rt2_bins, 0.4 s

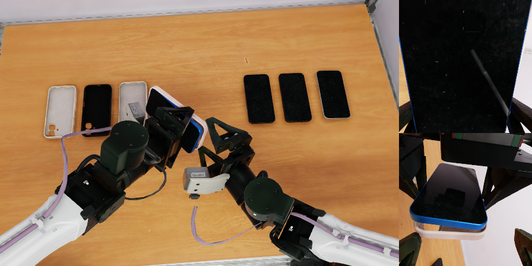R 270 -35 206, 86 48 -15, 27 -20 94, 91. L 309 15 189, 63 -63 -46, 36 -29 89, 75. Camera 58 -6 816, 35 -2 -94, -7 -100 -1

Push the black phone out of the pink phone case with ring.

0 128 128 128 128 128 128 0 128 128 128 128 128 128 88
